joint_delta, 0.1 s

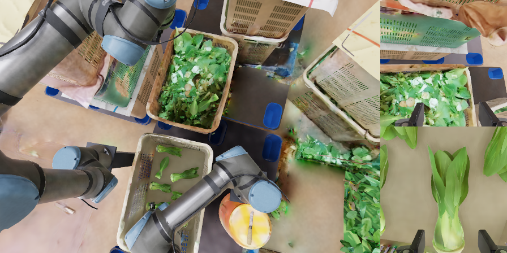R joints 46 -171 -92 -2 86 215, -322 131 251, -2 9 -100, -98 -19 0, 64. L joints -120 -98 -85 -71 117 -109, 522 71 1025, 45 29 -84, 89 -19 41, 65. Camera 99 -133 1533, 17 8 -98, 16 -99 -6

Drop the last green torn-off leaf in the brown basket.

R490502494500501460501 L500500500500500500501
